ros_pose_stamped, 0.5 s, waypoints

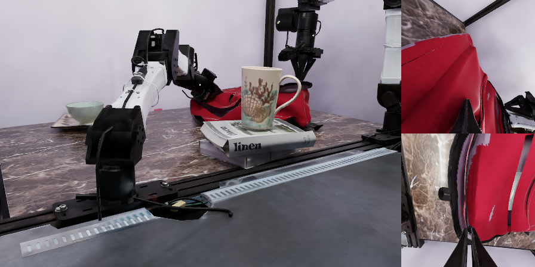R 272 -299 157, -2 12 -99, 99 15 0, 8. L 475 -128 99, 15 -93 -33, -33 -37 87, 0. Camera -552 563 269, 83 -49 -25, -51 -86 -1
right_pose: {position: {x: 0.2721, y: -0.2989, z: 0.1571}, orientation: {x: -0.649, y: -0.758, z: -0.039, w: 0.044}}
right_gripper: {position: 0.0082}
left_pose: {position: {x: 0.4753, y: -0.1284, z: 0.0990}, orientation: {x: 0.811, y: -0.093, z: 0.158, w: 0.555}}
left_gripper: {position: 0.0000}

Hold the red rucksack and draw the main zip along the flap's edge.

right_pose: {position: {x: 0.2676, y: -0.3037, z: 0.1555}, orientation: {x: -0.640, y: -0.766, z: -0.025, w: 0.056}}
right_gripper: {position: 0.0068}
left_pose: {position: {x: 0.4738, y: -0.1251, z: 0.0890}, orientation: {x: 0.817, y: -0.091, z: 0.145, w: 0.551}}
